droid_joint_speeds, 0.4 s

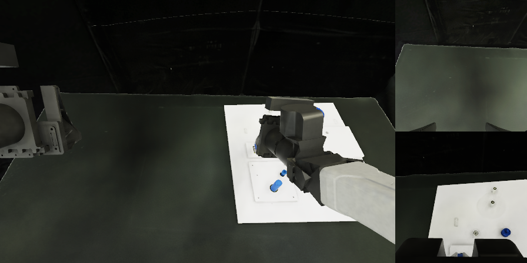R joints 10 96 49 10 3 11, 420 -176 59, 79 9 -60, 2 -99 -12, 7. L joints 1 71 72 -42 1 0, 330 253 234, 75 0 -67, 1 -100 1, 73. Camera 136 -12 539, 56 1 -83, 0 -100 -2

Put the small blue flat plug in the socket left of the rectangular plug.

[0.00, 0.01, 0.00, 0.01, 0.00, 0.00, 1.00, 0.00, 0.00, 0.00, 0.00, 0.00, 0.00, 0.02]
